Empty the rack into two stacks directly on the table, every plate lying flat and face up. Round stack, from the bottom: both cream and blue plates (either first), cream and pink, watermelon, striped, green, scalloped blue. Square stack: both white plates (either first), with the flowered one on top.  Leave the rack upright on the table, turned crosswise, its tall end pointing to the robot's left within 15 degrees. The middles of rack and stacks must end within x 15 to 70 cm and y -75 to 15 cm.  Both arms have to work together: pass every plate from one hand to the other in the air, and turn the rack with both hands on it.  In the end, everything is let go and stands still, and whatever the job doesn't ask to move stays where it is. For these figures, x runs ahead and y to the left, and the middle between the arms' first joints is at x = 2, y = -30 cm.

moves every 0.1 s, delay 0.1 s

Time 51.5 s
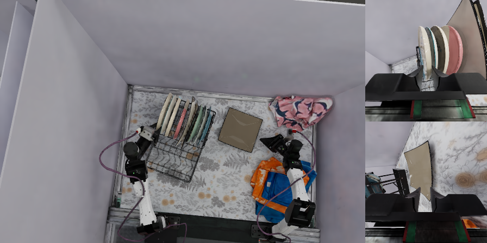C582 R611868277454557568556578472026 L468795286551521584586491450025

L481463461507497502500
L490473476507498502500
L496480491507498502500
L499485500507498502500
L498485503508497502500
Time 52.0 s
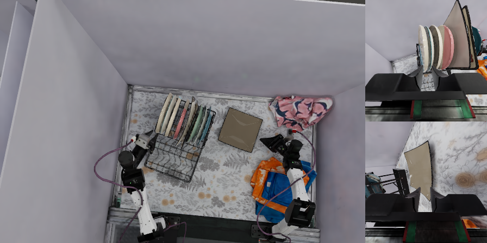C582 R611868277454557568556578472026 L465792280550521584587490451025

L497483503508497503500
L493482503508496503500
L489480503509496503500
L488480502509495502500
L488479502509496502500
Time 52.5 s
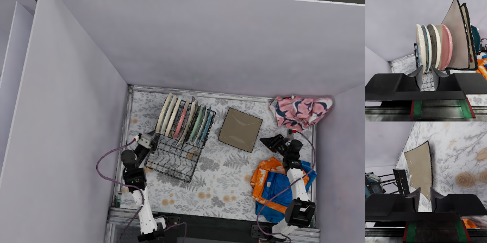C582 R611868277454557568556578472026 L468793280551522583586489450025

L488479502509496503500
L489480501509496503500
L492482501508497502500
L494484499506498502500
L496488497504498501500
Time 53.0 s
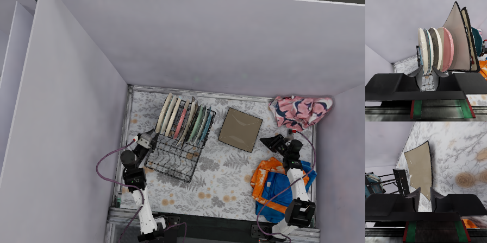C582 R611868277454557568556578472026 L466790282549518585587494451025

L498491496
L501492495
L501494496
L501497497
hold
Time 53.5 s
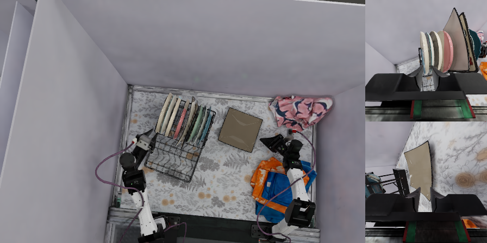C582 R611868277454557568556578472026 L465787281548516587588496452025

L500503501
L500503501
L500503501
L500503501
L500503501
L500503501
L500502501
L500502501
L500502501
L501503504
L503503507
L505504514
L507504520
L507505523
L510505523
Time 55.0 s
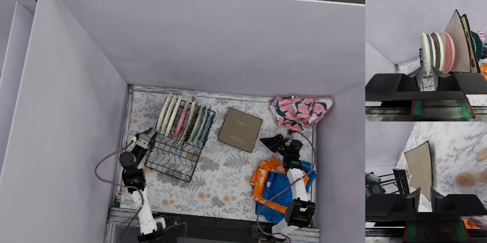C582 R611868277454557568556578472026 L465788284547516587588495453025

L511504520
L510501519
L509501519
L509501521
L508503523
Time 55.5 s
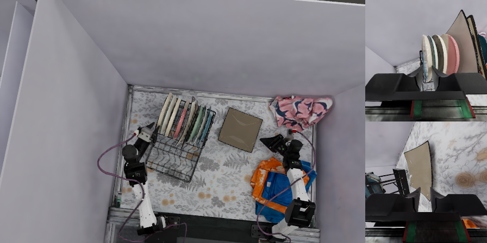C582 R611868277454557568556578472026 L467788290547516587588495453025

L508507526
L506510524
L504513522
L504516518
L504518516497500501500
